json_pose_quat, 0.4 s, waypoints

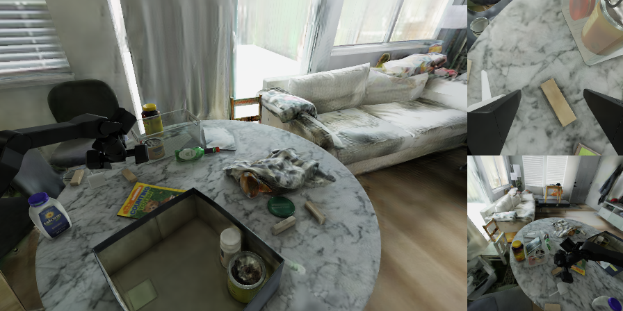R 546 192 52, 29 40 -87, 79 -62 -3, 83. Camera 223 -507 562, 68 46 -57, 57 -82 1
{"arm": {"position": [0.546, 0.192, 0.052], "rotation": [0.123, -0.872, -0.419, -0.223], "gripper": 0.083}}

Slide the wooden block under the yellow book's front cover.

{"arm": {"position": [0.552, 0.198, 0.032], "gripper": 0.062}}
